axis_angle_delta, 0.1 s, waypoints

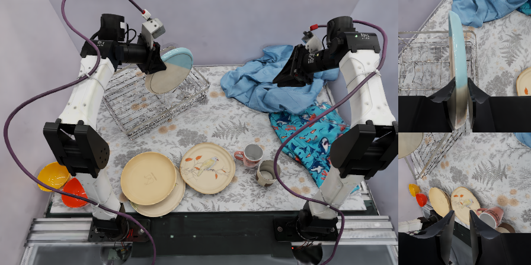R 401 -218 282, 42 61 -68, -1 -74 -67, 21. L 475 154 289, 49 -72 -49, -83 -56 0, 12. Camera -128 22 849, 52 2 -86, 0 -100 -2

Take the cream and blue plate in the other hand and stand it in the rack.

right position: 0.0 0.0 -0.1; rotation: -0.10 0.62 -0.78 0.3; gripper: 2.2
left position: -1.2 -1.3 0.1; rotation: -0.63 0.63 -0.46 7.3; gripper: 0.0
